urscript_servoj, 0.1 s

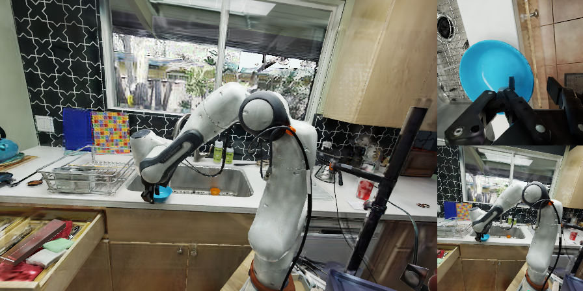R joints 0 1 14 -130 -24 136 -1, 538 81 41, 15 -25 -96, -50 81 -30, 50. Camera -112 478 539, 59 -75 -29, -77 -64 10
servoj([0.0032, 0.0205, 0.2418, -2.2750, -0.4217, 2.3688, -0.0240])
rq_move(110)

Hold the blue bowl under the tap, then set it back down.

servoj([0.0216, -0.0447, 0.2497, -2.2550, -0.3712, 2.2874, -0.0555])
rq_move(0)
